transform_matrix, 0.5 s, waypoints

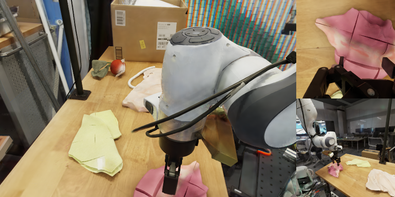R 373 230 70, 1 -1 -100, -27 96 -1, 75. Camera 296 519 496, 37 -74 -56, -88 -47 4
matrix: -0.961 -0.275 0.008 0.373 -0.275 0.961 -0.011 0.230 -0.005 -0.012 -1.000 0.070; gripper: 0.075

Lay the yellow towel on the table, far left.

matrix: -0.944 -0.330 -0.001 0.427 -0.330 0.944 -0.001 0.222 0.002 -0.001 -1.000 0.132; gripper: 0.084
